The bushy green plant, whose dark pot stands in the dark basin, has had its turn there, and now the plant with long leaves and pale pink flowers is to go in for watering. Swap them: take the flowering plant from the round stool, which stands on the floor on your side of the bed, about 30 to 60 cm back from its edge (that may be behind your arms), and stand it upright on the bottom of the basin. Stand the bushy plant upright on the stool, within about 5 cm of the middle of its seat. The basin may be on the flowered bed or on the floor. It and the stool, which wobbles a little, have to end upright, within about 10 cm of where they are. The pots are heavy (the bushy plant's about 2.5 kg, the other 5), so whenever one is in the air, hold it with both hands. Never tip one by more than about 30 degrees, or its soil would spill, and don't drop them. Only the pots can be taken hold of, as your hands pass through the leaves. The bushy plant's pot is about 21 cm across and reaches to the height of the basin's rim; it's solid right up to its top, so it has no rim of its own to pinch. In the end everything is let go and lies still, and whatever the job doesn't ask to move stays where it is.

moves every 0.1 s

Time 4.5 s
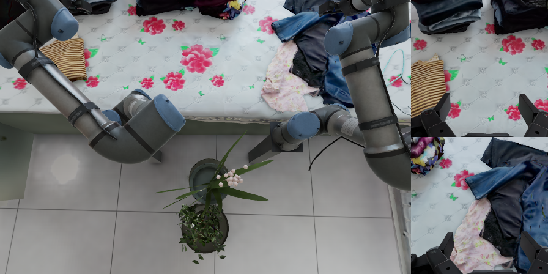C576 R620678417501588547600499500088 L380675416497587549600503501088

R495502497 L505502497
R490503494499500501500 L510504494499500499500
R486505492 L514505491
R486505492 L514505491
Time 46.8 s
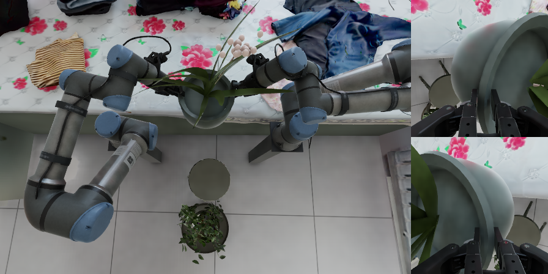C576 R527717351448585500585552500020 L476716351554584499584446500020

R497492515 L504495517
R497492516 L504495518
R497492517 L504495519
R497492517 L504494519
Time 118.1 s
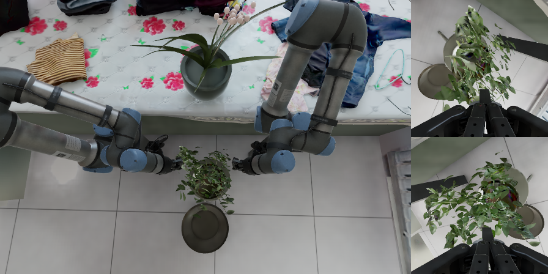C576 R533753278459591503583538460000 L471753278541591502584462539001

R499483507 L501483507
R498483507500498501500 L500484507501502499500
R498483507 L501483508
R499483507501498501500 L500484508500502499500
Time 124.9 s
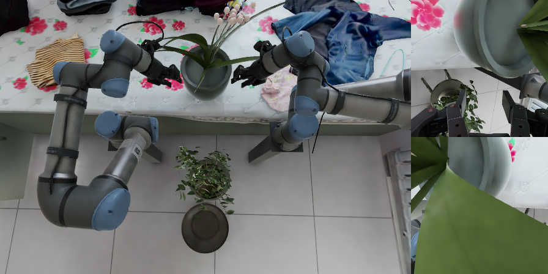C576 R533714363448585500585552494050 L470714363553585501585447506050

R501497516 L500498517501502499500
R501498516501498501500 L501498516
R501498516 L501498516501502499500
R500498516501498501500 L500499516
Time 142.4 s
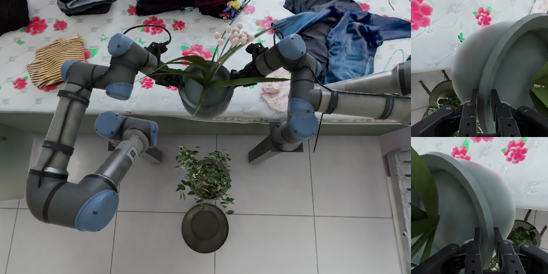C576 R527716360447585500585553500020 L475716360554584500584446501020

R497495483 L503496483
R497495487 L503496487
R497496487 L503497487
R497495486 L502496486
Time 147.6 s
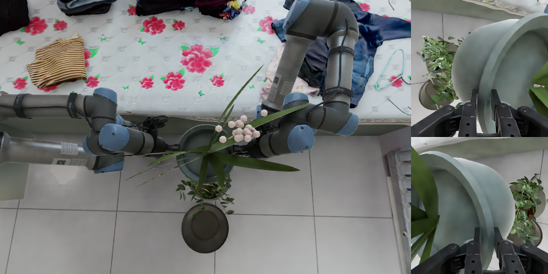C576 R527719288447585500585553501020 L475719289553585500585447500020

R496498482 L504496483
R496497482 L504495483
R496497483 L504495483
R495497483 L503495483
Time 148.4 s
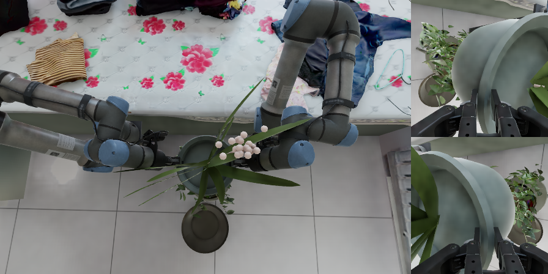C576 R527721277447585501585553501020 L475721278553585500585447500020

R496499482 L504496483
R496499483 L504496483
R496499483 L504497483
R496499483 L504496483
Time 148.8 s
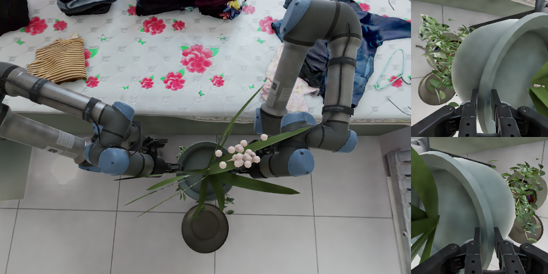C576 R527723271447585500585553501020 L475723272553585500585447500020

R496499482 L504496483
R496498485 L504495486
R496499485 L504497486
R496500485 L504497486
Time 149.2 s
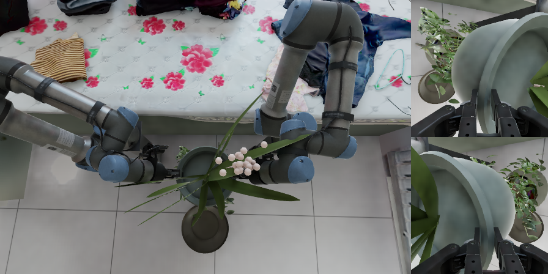C576 R527724266447585501585553501020 L475724267553585500585447499020

R496501483 L504498483
R496501483 L504498484
R496501483 L505499483
R496501483 L504499483
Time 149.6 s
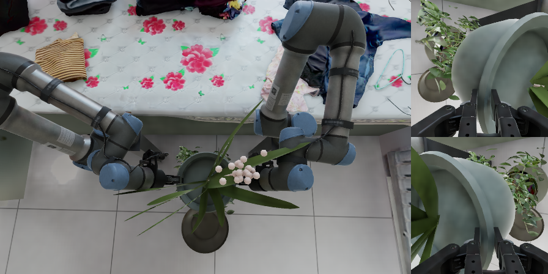C576 R527727261447585501585553501020 L475727261553585501585447499020

R496500483 L504498483
R496499485 L504497486
R496500485 L505498486
R496502485 L505499486
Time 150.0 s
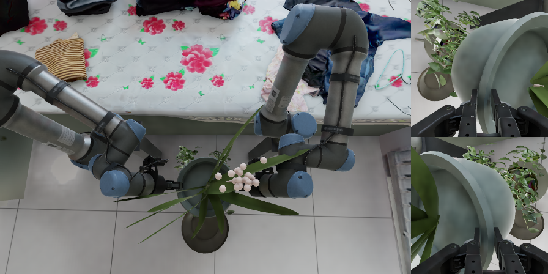C576 R527728256447585501585553501020 L475728257553585500585447499020

R496502483 L505500484
R496502483 L504500484
R496502483 L504500484
R496503483 L504500484
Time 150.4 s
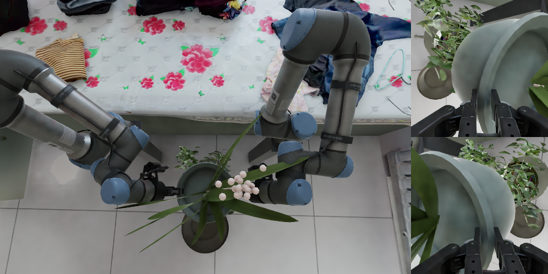C576 R527731251447585501585553501020 L475731251553585501585447499020

R496503483 L505501484
R496501486 L505499486
R496501486 L505499487
R496502486 L504500487
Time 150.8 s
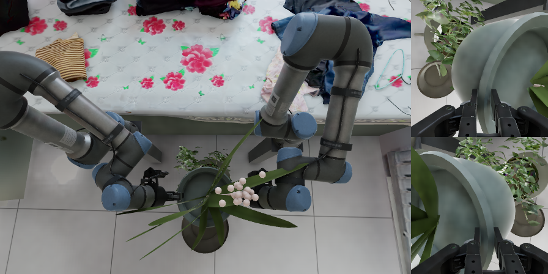C576 R527734246447585501585553501020 L475734247553585501585447499020

R496504484 L505502485
R496504484 L505502484
R496504484 L505502484
R495504484 L504502484
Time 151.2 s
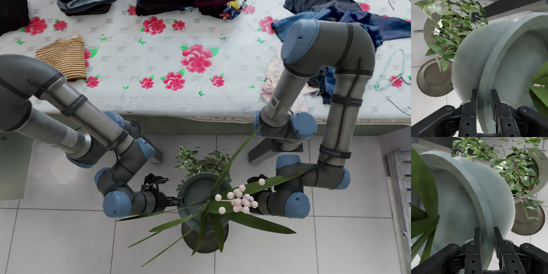C576 R527737241447585501585553501020 L475737242553585501585447499020

R495505485 L504502485
R496503487 L505501487
R496503487 L505501487
R496504487 L505502487
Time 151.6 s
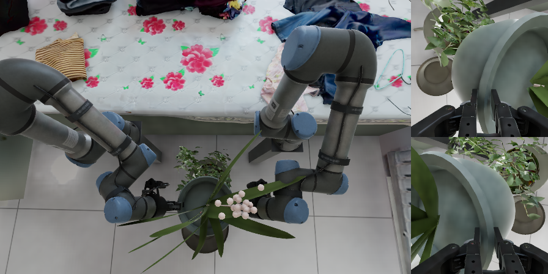C576 R527740237447585501585553501020 L475740238553585501585447499020

R495506485 L505503485
R496506485 L505504485
R496506485 L505504485
R496506485 L505504485
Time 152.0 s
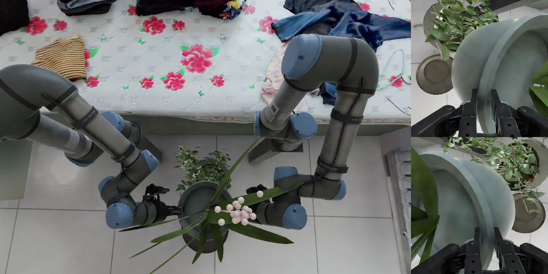C576 R527744233447585501585553501020 L475744233553585501585447499020

R496506485 L505504485
R496503487 L505502487
R496504488 L505502488
R495505488 L504503488
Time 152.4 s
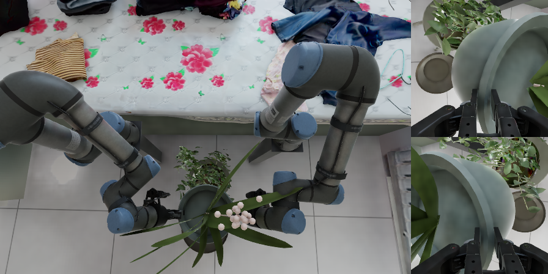C576 R527747229447585501585553501020 L475747229553585501585447499020

R495507486 L504505486
R495507486 L505505486
R496508487 L505506487
R496508486 L505506486
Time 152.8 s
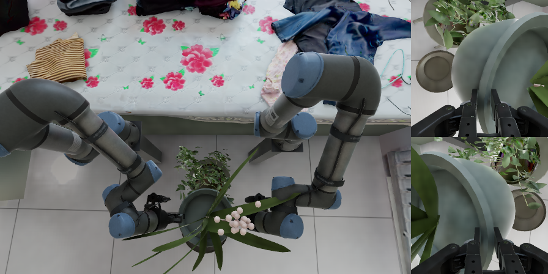C576 R527752225447585501585553501020 L475752225553585501585447499020

R496507487 L505506487
R496505488 L505503488
R496506489 L505504489
R496507488 L505505488
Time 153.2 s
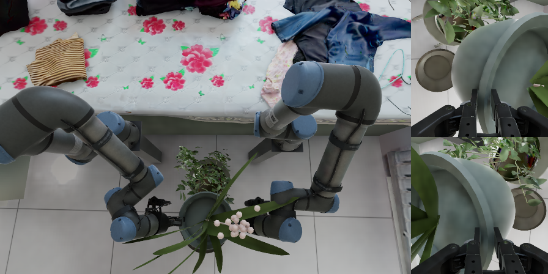C576 R527756221447585501585553501020 L475756222553585501585447499020

R496509488 L505507487
R496509488 L505506488
R495509488 L505507488
R495509487 L505507487
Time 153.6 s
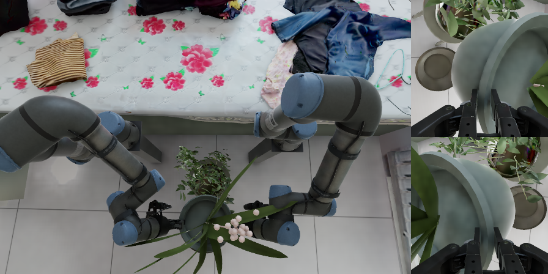C576 R527760218447585501585553501020 L475760218553585501585447499020

R496509488 L505507487
R496506490 L505504489
R496506490 L505504490
R496507490 L505505490
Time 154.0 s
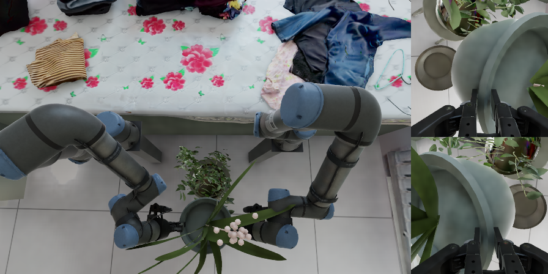C576 R527764215447585501585553501020 L475764215553585501585447499020

R496510489 L505508488
R496510489 L505508489
R495510488 L505508488
R495510488 L505508489
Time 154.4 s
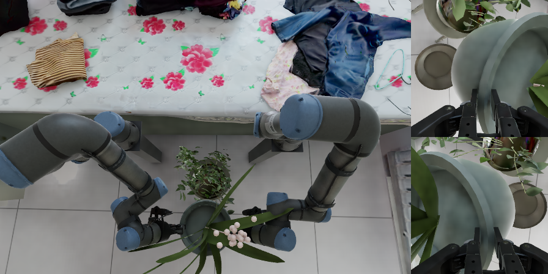C576 R527770212447585501585553501020 L475770212553585501585447499020

R496510488 L505508488
R496507491 L506505490
R496507491 L506505490
R496508491 L505507491
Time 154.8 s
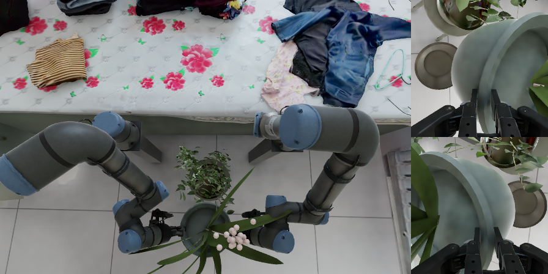C576 R527774209447585501585553501020 L475774209553585501585447499020

R495510489 L505509489
R495510490 L505509490
R495511489 L505509489
R496511490 L505509490
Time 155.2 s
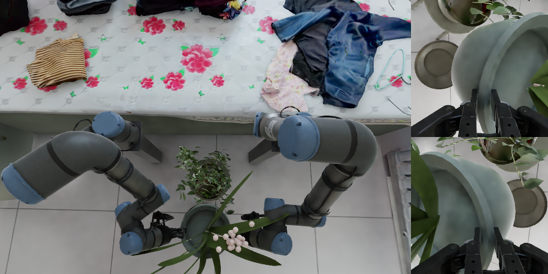C576 R527779206447585501585553501020 L475779207553585501585447499020

R496511489 L506509489
R496507492 L506505491
R496508491 L505506491
R495508492 L505506491
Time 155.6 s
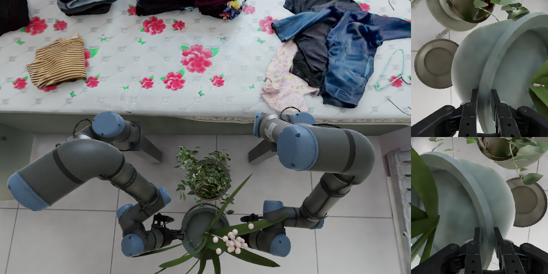C576 R527784204447585501585553501020 L475784204553585501585447499020

R495511490 L505509490
R496511491 L506509490
R496511491 L506510490
R496511491 L506510491
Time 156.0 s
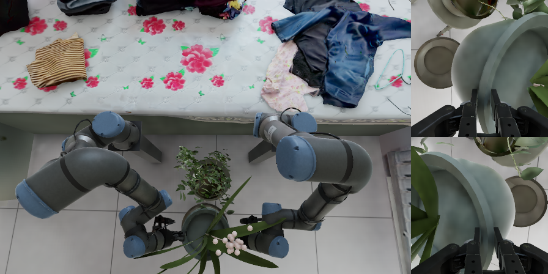C576 R527789201447585501585553501020 L475789202553585501585447499020

R495511490 L505509490
R495509492 L505506492
R496509492 L505507492
R496509493 L506508493
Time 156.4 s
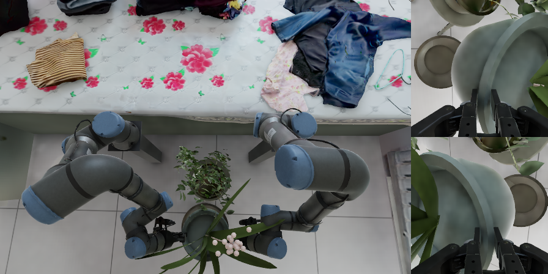C576 R527794199447585501585553501020 L475794200553585501585447499020

R496512491 L506510491
R495512491 L505510491
R495512491 L505510491
R495511492 L505510491
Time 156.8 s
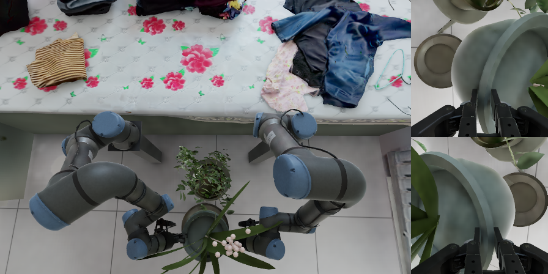C576 R527799197447585501585553501020 L475799197553585501585447499020

R496512492 L506510491
R496509493 L506507492
R496509493 L506507493
R495509493 L505507493
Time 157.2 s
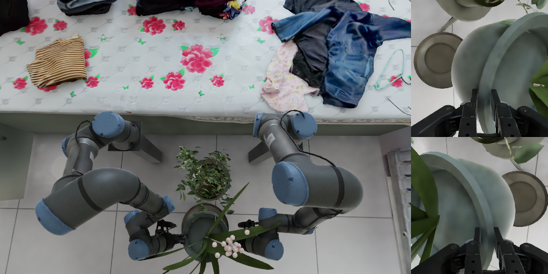C576 R527804195447585501585553501020 L475804196553585501585447499020

R495512492 L505510492
R495512492 L506510492
R496512493 L506511492
R496512493 L506511492
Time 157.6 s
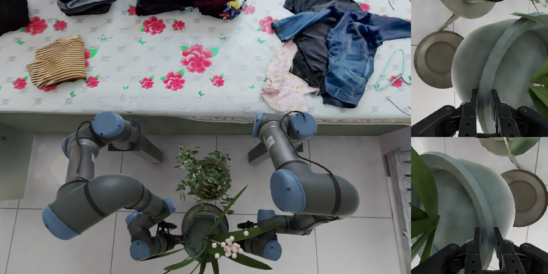C576 R527810193447585501585553501020 L475810194553585501585447499020

R496512493 L506510492
R495509494 L505507493
R495509494 L505507494
R495510494 L505508494
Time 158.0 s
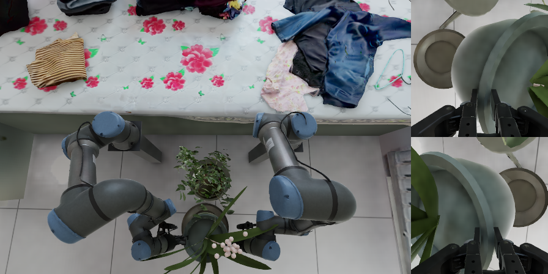C576 R527815192447585500585553501020 L475815192553584501584447499020

R495513494 L506511493
R496513494 L506511493
R496513493 L506511493
R495512493 L506511493
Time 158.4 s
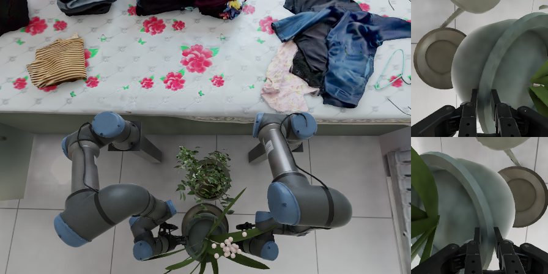C576 R527821190447585501585553501020 L475821191553585501585447499020

R495513493 L506511493
R495509495 L506507494
R495509495 L506507494
R496510495 L506508494
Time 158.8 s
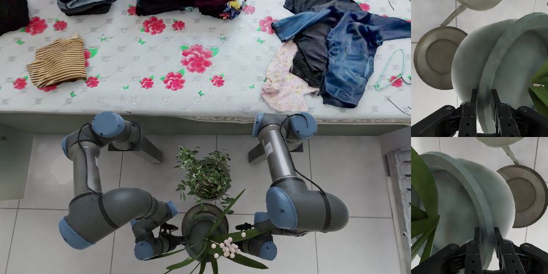C576 R527826189447585500585553501020 L475826190553585501585447499020

R496513494 L506511493
R495513495 L506511494
R495513495 L506511494
R495513495 L506511494
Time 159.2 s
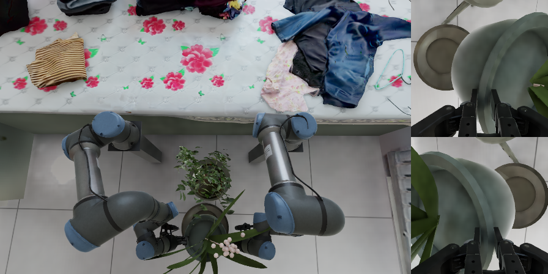C576 R527832188447585500585553501020 L475832188553585501585447499020

R495513495 L506511494
R495509495 L506507494
R495510496 L506507495
R495510496 L506508495
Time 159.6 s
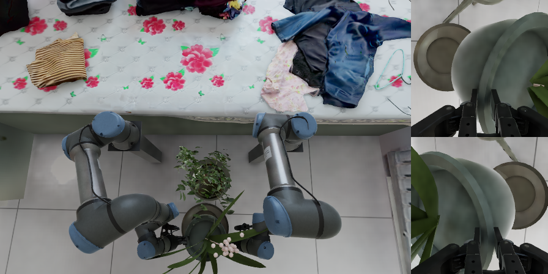C576 R527837187447585500585553501020 L475837188553585501585447499020

R495513496 L506511494
R496513496 L506511494
R496513495 L506511494
R495513495 L506511495
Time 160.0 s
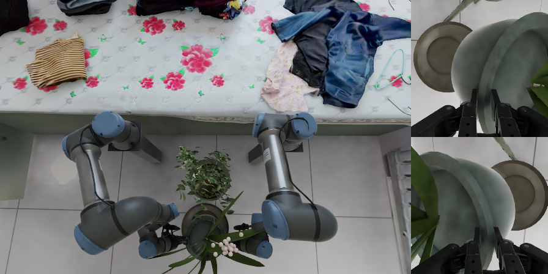C576 R527842186447585500585553501020 L475842187553585501585447499020

R495513495 L506511495
R495510496 L506508495
R495510497 L506508495
R495510497 L506509495
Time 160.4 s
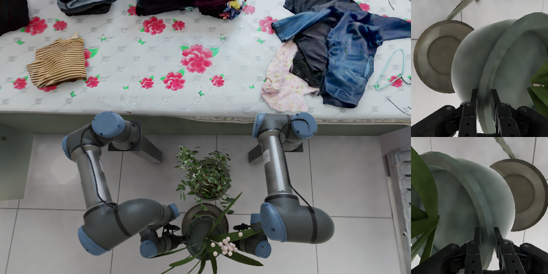C576 R527848186447585500585553501020 L475848186553585501585447499020

R495513497 L506511496
R495513496 L506511496
R495513496 L506511495
R496513496 L506511495
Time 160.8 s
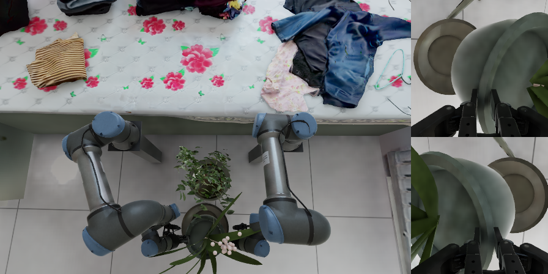C576 R527853185447585500585553501020 L475853185553585501585447499020

R496513497 L507512495
R496510497 L507508496
R495510497 L506508496
R495511497 L506508496
